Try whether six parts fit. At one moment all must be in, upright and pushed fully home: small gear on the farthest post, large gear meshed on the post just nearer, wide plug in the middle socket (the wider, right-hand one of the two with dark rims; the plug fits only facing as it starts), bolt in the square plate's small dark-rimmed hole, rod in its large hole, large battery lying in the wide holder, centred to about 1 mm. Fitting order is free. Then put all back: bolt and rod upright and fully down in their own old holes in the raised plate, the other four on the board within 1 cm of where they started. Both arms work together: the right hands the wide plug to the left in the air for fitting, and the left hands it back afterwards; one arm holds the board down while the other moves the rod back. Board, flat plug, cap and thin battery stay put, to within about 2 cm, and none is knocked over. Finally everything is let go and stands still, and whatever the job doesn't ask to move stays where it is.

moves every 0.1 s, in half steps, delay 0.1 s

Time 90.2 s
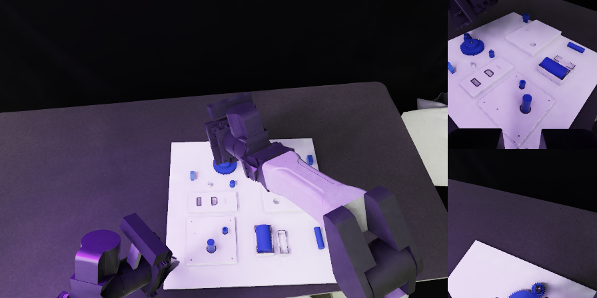C555 R502676378463554576590502543050 L479677308563552558571493429017

R519424505534506512500 L513440573489442502507
R526430503532506512500 L513438577487436502500
R533432500532508512500 L514434582487432502500
R545434498533510510500 L514434580490432500500
R551436497533512510500 L515440574490434500500
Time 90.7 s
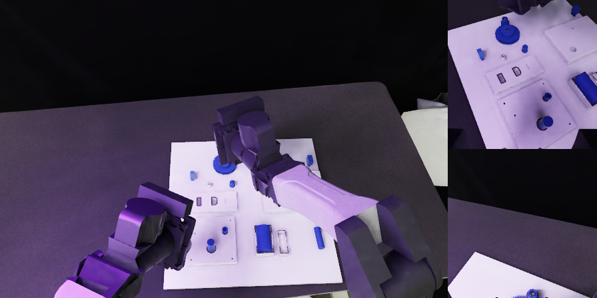C555 R505672377462542583591502541050 L481674317535570563591491459035

R564438493531514508485 L513448563490440498500
R573442491531516508485 L514452557491444496500
R581444488530518505494 L515456551492450497500
R586448487530518505507 L519460550493454495500
R588450485530518505500 L522462547495458495500
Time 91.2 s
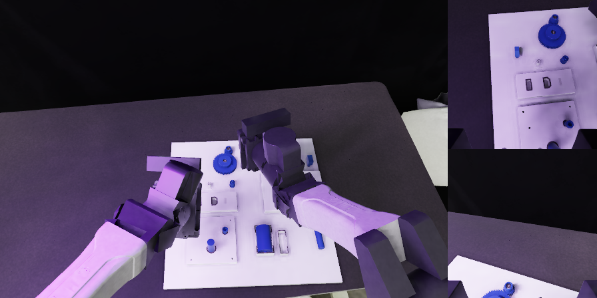C555 R517670374468531590594501533037 L481672325505582558600498495035

R588452483530518505500 L523466543495460495500
R588454483530518505500 L522470536497466493500
R586452483530518503500 L523474532499472494500
R585454481530518503500 L522474526506482491500
R585454479530518503500 L526470527512490488500
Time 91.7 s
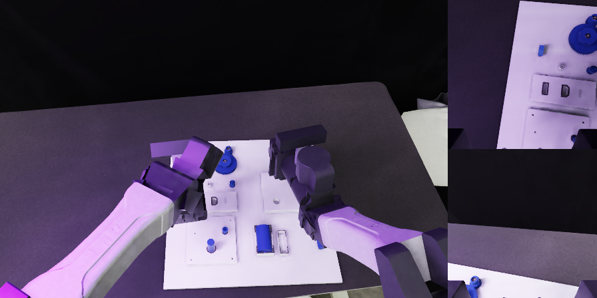C555 R535670370478522595598501522035 L480672328486588545598506519035

R581456480528516503500 L529468530517498485500
R579458480528516503500 L534464537519500483500
R564474483524512502500 L537464541522502482500
R551490485520510502500 L539462544524502482500
R535494488518506501500 L537466541522504482500
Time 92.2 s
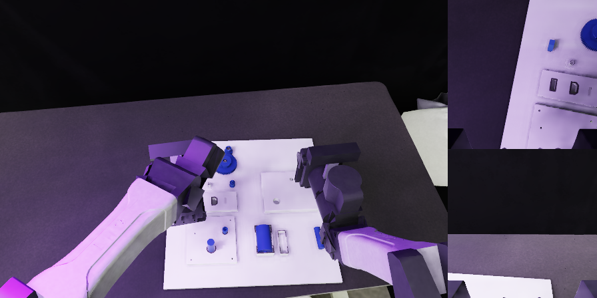C555 R551670367490512599600501510035 L479672327482589542597509522035

R526500490516502501500 L532472536519504483500
R520510489512502500500 L525478529515502486500
R518512489512500500500 L518482522512502490500
R514516488510500500500 L512486514509502494500
R514518488508500499500 L507490507505502495500
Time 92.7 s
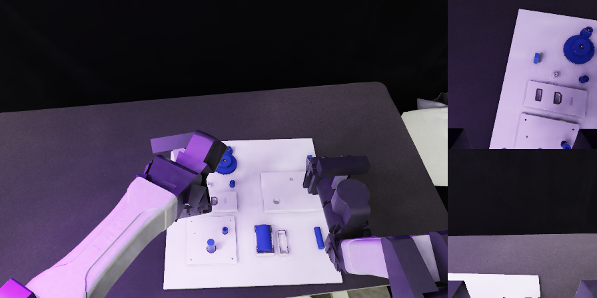C555 R556674366493507600600501507035 L483670331488587549598501522035

R513528486504500501500 L502492500
R513538486498500500500 L498496498
R508526487 L496498497
R506508491 L494502497
R501490494 L494502497
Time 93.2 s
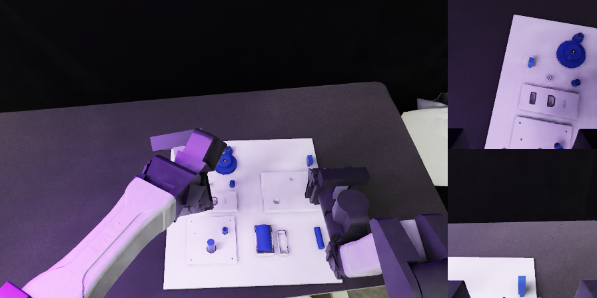C555 R558683364494511599600501506035 L484668332490586551598498521035

R501486496 L494502497
R501488494 L496502497
R501490494 L497502495
R501492494 L497502495
R502490498 L497502495
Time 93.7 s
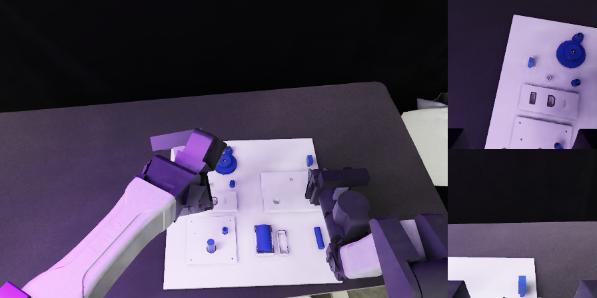C555 R558682363494510599600501506035 L484668332491586551598498521035

R502488500 L497504495
R500488500 L499504496
R500490500 L499504496
R500492500 L498504498
L496504497
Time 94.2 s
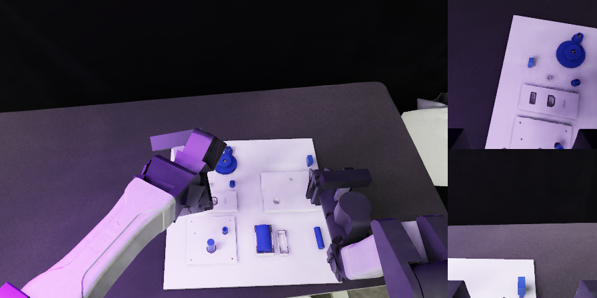C555 R558681363494508599600501506035 L484668332491586551598498521035

L496504497
L498504498
L500504498
R496500520502500500500
R495498540506500501500
R493508552506500499500
R492520554
R492532545
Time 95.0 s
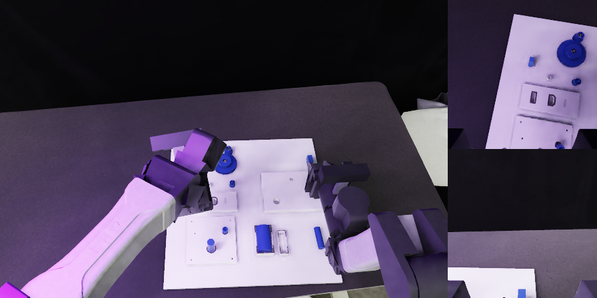C555 R558680368494505600600501506035 L484668332490586550598499521035

R494534544
R495534538498500500500
R497536530
R497534518496500499500
R498534512
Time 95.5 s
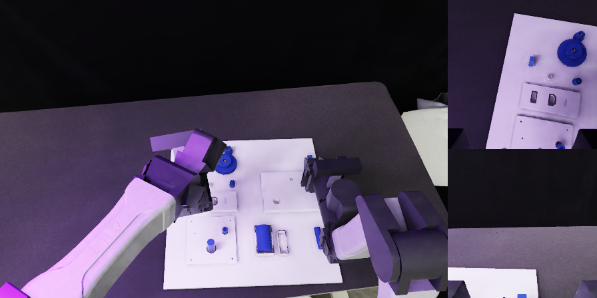C555 R557686374494506600600501506035 L484668331490586550598499521035

R498526512
R498522514
R496516513
R496512511
R496510509
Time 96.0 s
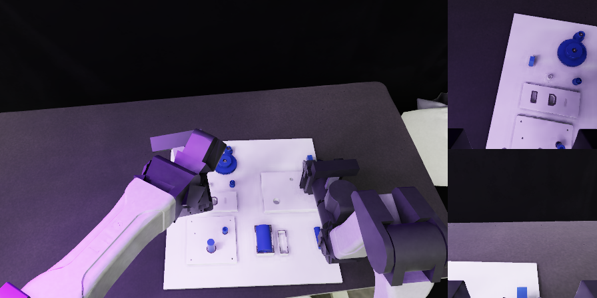C555 R557689374494508599600501506035 L484668331490586550598499521035

R496510509
R496512509
R499512506
R500508502
hold
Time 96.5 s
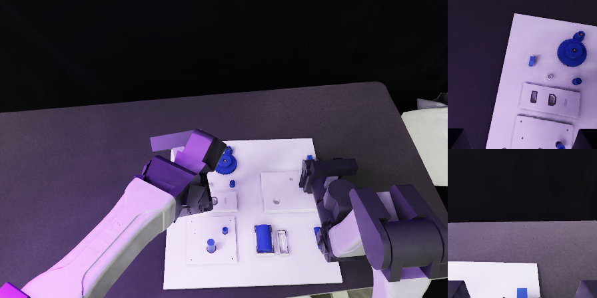C555 R557691375494508599600501506035 L484668331490586550598499521035

hold
hold
R500500502500500500465
R500500500500500500465
R498500500500500500479
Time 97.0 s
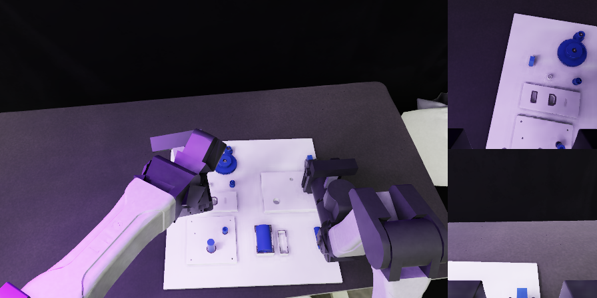C555 R557690375494507600600501506016 L484668331490586550598499521035

R500502500500500500491
R500502500500500500491
R498502500500500500491
hold
hold
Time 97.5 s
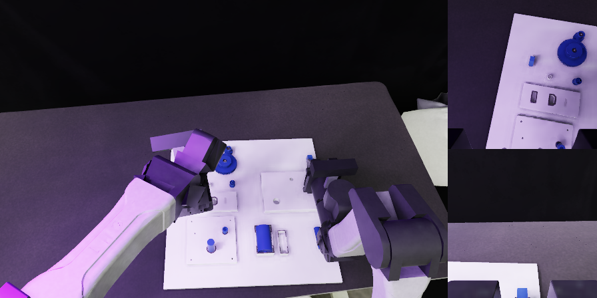C555 R557690376493507600600501506009 L484668331490586550598499521035

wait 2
R502472500502500500491
R506440503506500501491
R499416496508500501491
R492396488510500502491
R463416459504498501491
R434452427494494501491
R410498403486492501491
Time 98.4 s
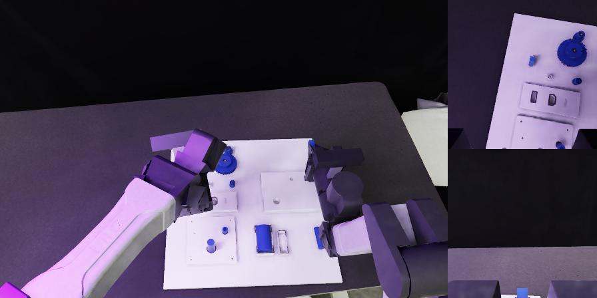C555 R553673374491498600600501509009 L484668331490586550598499521035

R405520394484494501491
R409524392486498501491
R415518393487500502491
R421510398491504503491
R426506402493506503491
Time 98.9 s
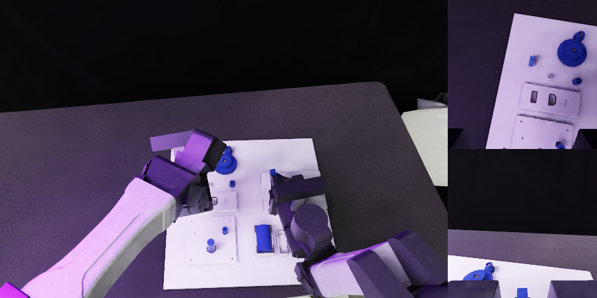C555 R528674353479504598598501521009 L484668331490586550598499521035

R440514412492508501491
R455518423490510500491
R481514446492512501491 L532492512502500498500
R495510460494512501491 L565486522507500497500
R512506478496512499491 L599488526505498497500
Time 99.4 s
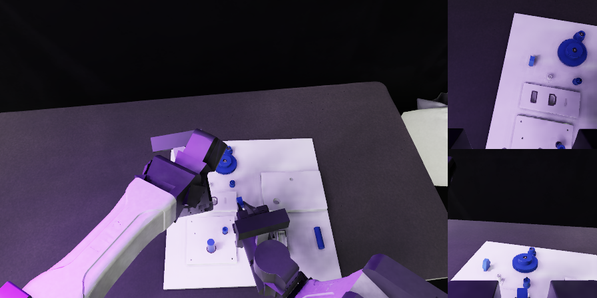C555 R510675337475506597597501525009 L485669332490586550598499521035

R521504487496512499491 L615492525505498495500
R522504492496508499491 L609500517
R519504493496506499491 L596508511498494500500
R518504493496504499491 L568510506497492504500
R516506493496504499491 L548510503497492504500
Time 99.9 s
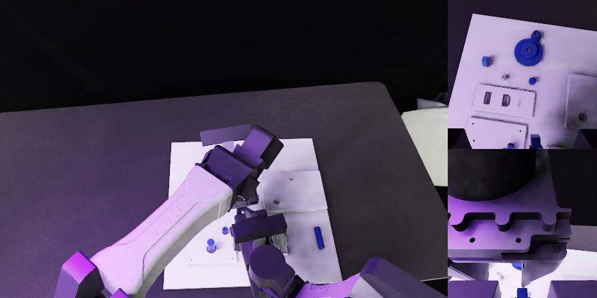C555 R511675336478506597598501522009 L507670336492585552598498519035

R513504494 L521504498497494504500
R509504497 L504496499
R504504499 L500492502
L501490504
L503490507
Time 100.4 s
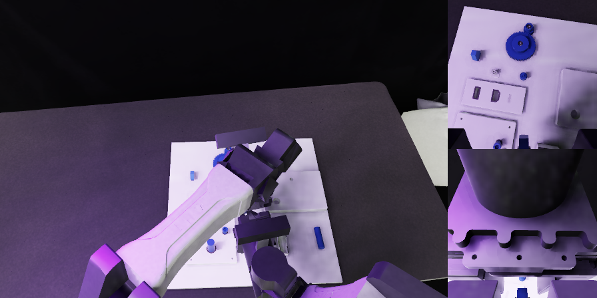C555 R512676335480508598598501520009 L511672335489586549598501520035

L505490507
L505492507
L504498503
hold
hold
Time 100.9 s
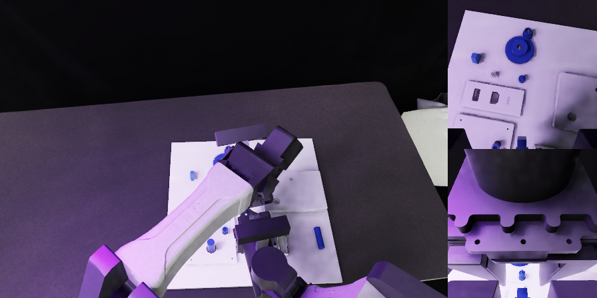C555 R513676335480508598598501520009 L512671336490586551598499521035

hold
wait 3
L501508508502500498500
L499516516503500496500
L497526518
L494536513
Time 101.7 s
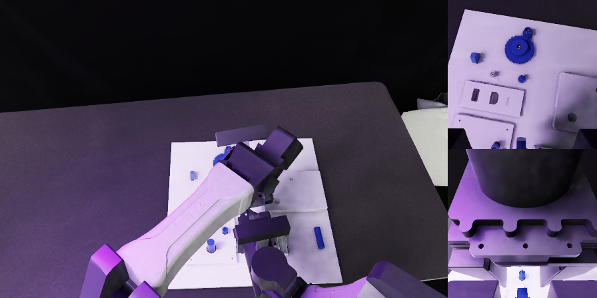C555 R513676335480508598598501520009 L512671337490585551598499521035

L490534510498500500500
L490524510
L496516511
L498518510
L497518506
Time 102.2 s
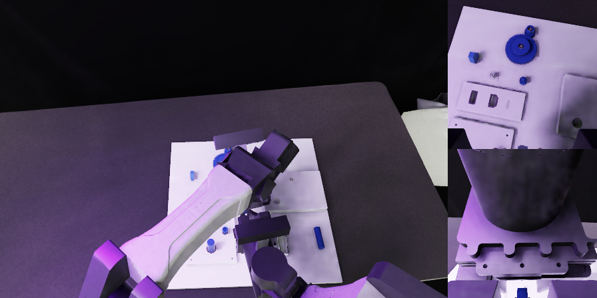C555 R513676335480508598598501520009 L511675338489586551597499522035

L497516504
L495514503
L495516503
L496514501
L494514501
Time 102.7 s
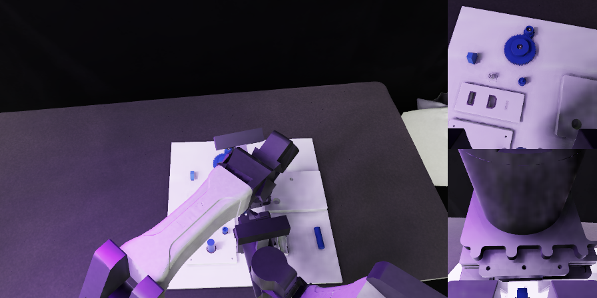C555 R513676335480508598598501520009 L511676338490585551597498522035

L496512501
L498506502
hold
L504500499
hold
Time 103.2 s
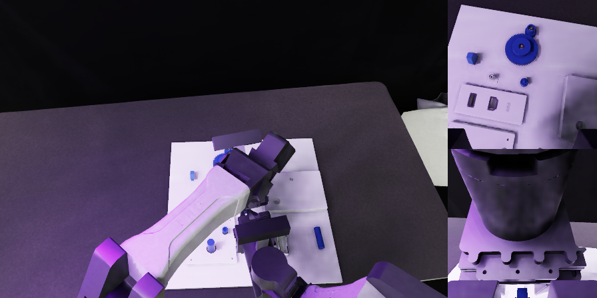C555 R512676335480508598598501520009 L510678339490586551598499522035

hold
hold
hold
hold
L500498498500500502465
L500498498500500502465
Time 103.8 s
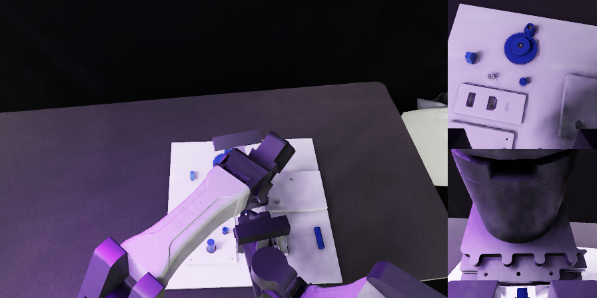C555 R512676335480508598598501520009 L511678339490586550598499521028

L500498498500500502479
L498498498500500502492
L498498500500500502492
L498498500500500502492
hold
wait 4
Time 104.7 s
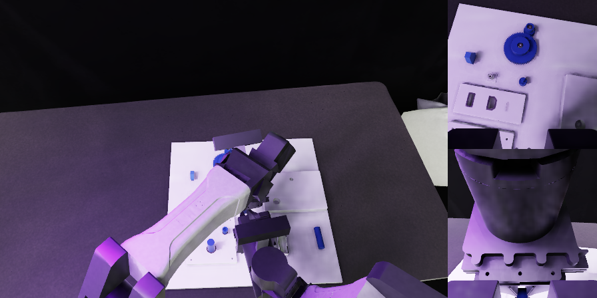C555 R512676335479508598598501521009 L511678339490586550598499521009

hold
R500500500500500500526
R502502500500500500526
R502502500500500500524
L504498503
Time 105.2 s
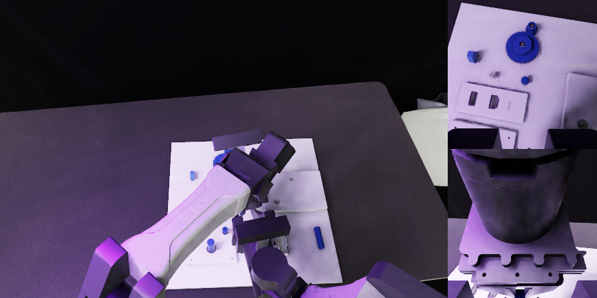C555 R512676335479508598598501521035 L510678338489586549598500521009

L505498505
L505498505
L505498507
L505498505
L505498505
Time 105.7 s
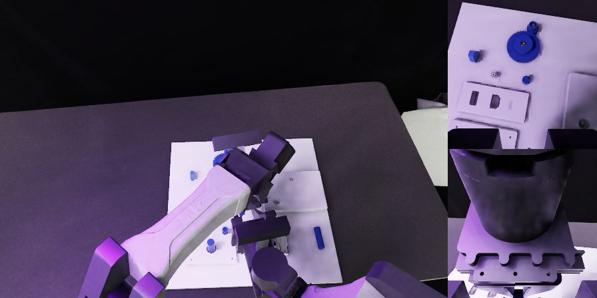C555 R512676335479508598598502521035 L510678338489586549598501521009

R502494478 L505498505
R506490454500500502500 L503498505
R510492443
R510494445500502502500
R512500470 L494486523506504489492
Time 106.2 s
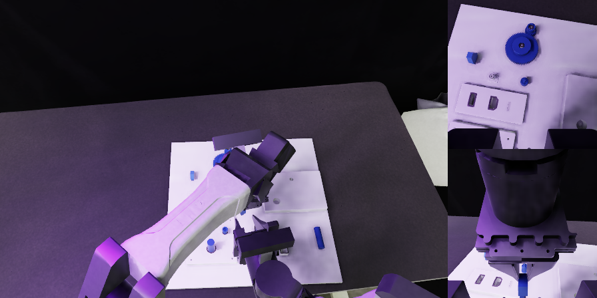C555 R513676328477507597597502522035 L510678339490586550598499521009

R510502488498506500500 L486474544512510478492
R509498497498506500500 L466490555507514475492
R504498499 L443504555499518473492
L441510548495522473492
L447516537493526472492
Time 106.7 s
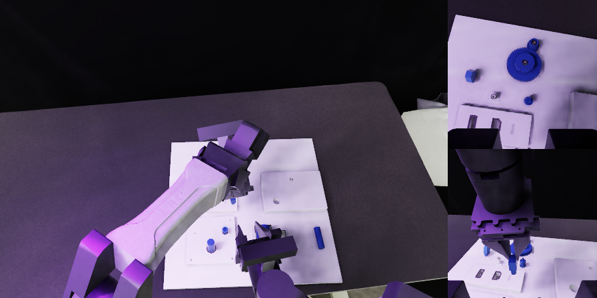C555 R514676326479508598598501521035 L504681348499586551598491518009

L465520516494526477492
L481522503495524481492
L493522493495520485492
L495520491495516485492
R498496502 L499508494496512487492
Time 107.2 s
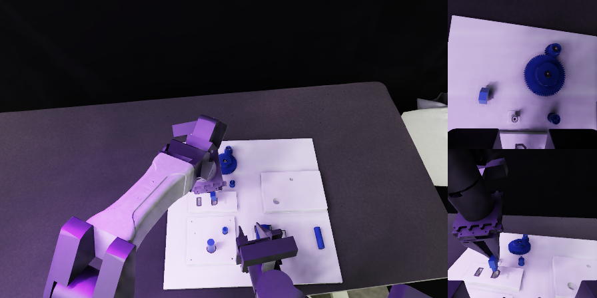C555 R515676325480509598598501520035 L495688352511588546598483509009

R498494502 L495506493497506491492
R496494501 L497502491497504495492
R496494501 L500502488
R496496501 L498502487
R498496502 L498502487
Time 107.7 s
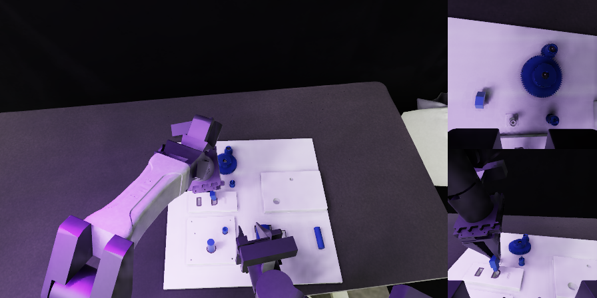C555 R514676325480509598598501520035 L495688353515587546598480506009

L498502487
L496500489
L495496495
L496492499
L496490499
